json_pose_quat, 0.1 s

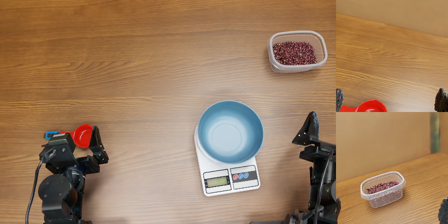R 235 -322 203, 96 -29 -3, -29 -94 -18, 89. L 245 256 158, 97 1 -26, 6 -98 18, 87. Camera 33 42 912, 33 0 -95, -4 -100 -1
{"right": {"position": [0.235, -0.322, 0.203], "rotation": [0.040, 0.696, -0.171, 0.697], "gripper": 0.089}, "left": {"position": [0.245, 0.256, 0.158], "rotation": [0.053, 0.790, 0.081, 0.605], "gripper": 0.087}}

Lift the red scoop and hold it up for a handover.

{"left": {"position": [0.248, 0.272, 0.174], "rotation": [0.072, 0.800, 0.171, 0.570], "gripper": 0.080}}
